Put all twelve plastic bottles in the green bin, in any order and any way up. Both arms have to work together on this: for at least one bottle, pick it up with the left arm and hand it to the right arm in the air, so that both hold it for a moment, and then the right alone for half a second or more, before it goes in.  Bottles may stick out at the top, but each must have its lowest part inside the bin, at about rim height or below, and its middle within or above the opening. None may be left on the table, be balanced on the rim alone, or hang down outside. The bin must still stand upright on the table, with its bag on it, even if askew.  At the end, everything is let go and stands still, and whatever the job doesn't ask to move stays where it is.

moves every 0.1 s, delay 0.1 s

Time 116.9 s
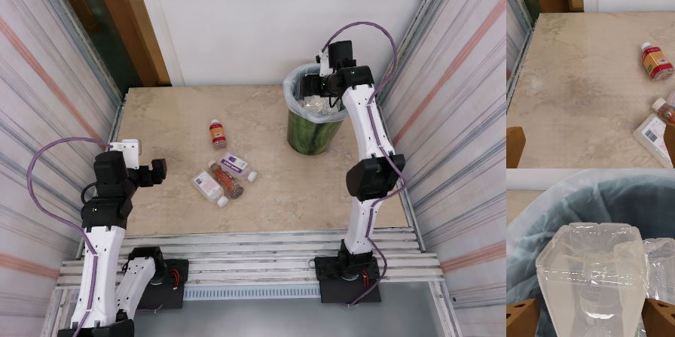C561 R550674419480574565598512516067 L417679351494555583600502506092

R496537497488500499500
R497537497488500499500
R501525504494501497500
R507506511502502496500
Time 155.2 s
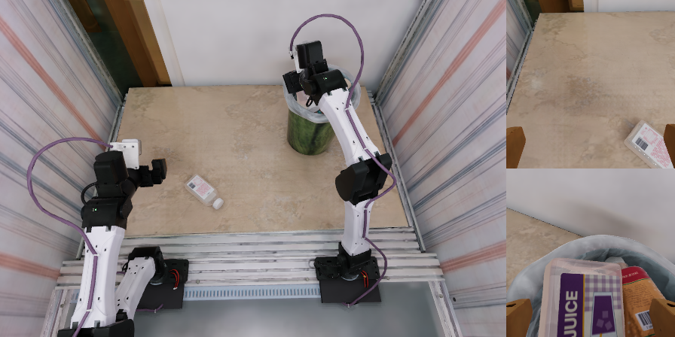C561 R540665425503557582592467519078 L417679351494555583600502506092

R505495504502503503500
R506486501504503503500
R506484500504502503500
R504485499504502503500
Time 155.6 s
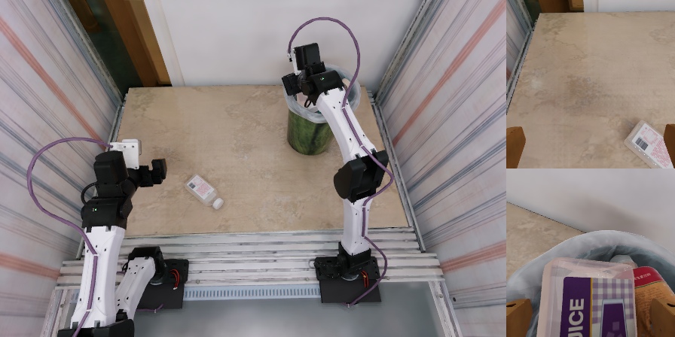C561 R540669426504559581592466520078 L417679351494555583600502506092

R503485499504502503500
R503485498503502503500
R503486498503502503500
R503486498503501503500
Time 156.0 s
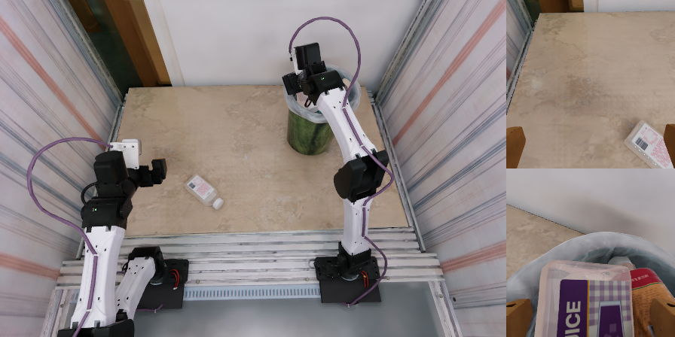C561 R540668427504558581592467519078 L417679351494555583600502506092

R503487498503501502500
R502488497
R500488497
R500488497
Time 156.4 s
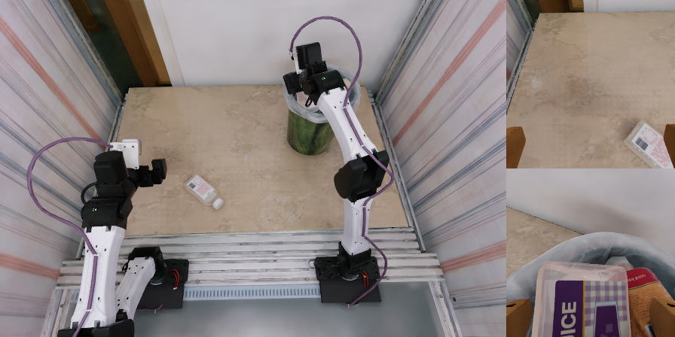C561 R541668427504558581593468518078 L417679351494555583600502506092

R500489497
R500491498
R500495499
hold
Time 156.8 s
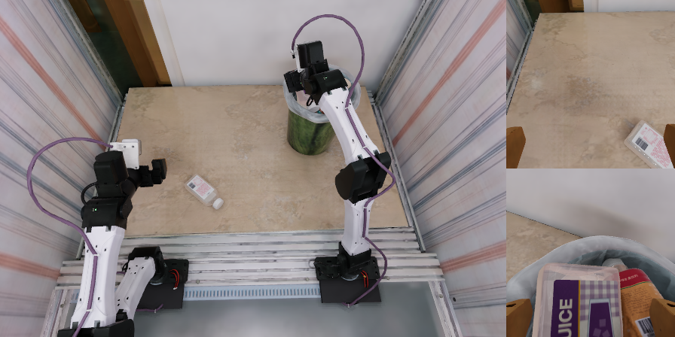C561 R541665426504556583593469517078 L417679351494555583600502506092

R499502501
R499503501
R499503501
R499503501
R499503501
R499503501
R499503501
R499503501
R500503501
R502489484498501499500
R504474467497501498500
R500461450497498498500
R495452437497495497500
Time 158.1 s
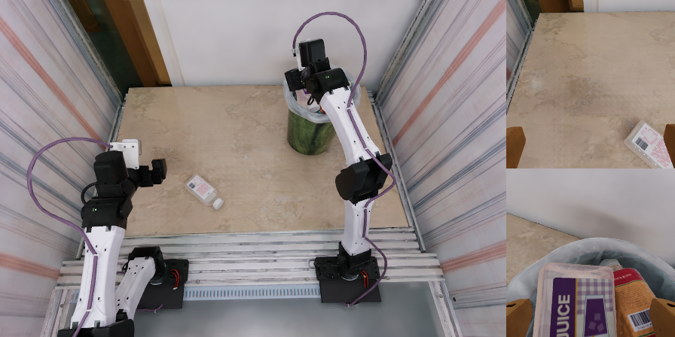C561 R541661424504556583593469517078 L417679351494555583600502506092

R479471436492487496514
R466497441486480495514
R450539446475476493508
R437568449467475490500
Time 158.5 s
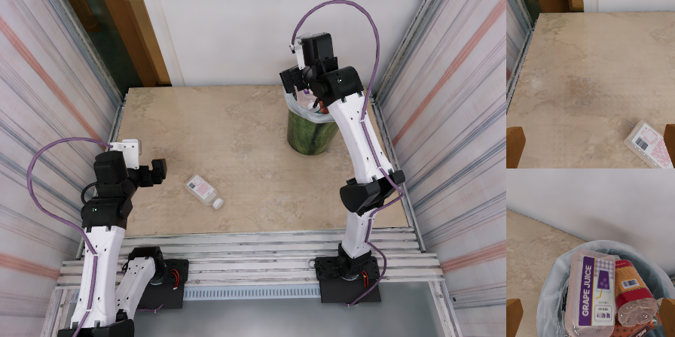C561 R534646407493555583591469528092 L417679351494555583600502506092

R430570444464477496500
R427566441462481502500
R431571444459486508500
R435574447457489512500
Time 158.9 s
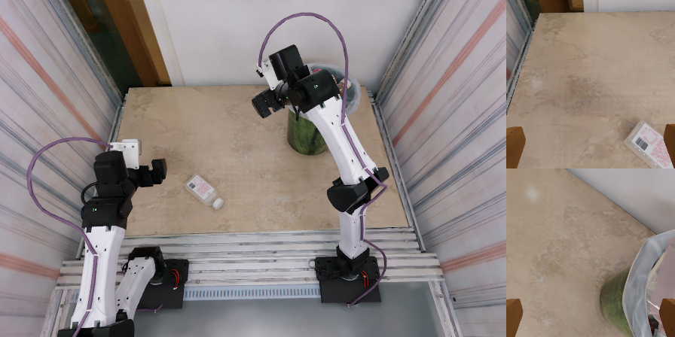C561 R510657393473573563580480556092 L417679351494555583600502506092

R442579455457493516500
R445580462459495520500
R454583464463499516500
R460568464471501515500
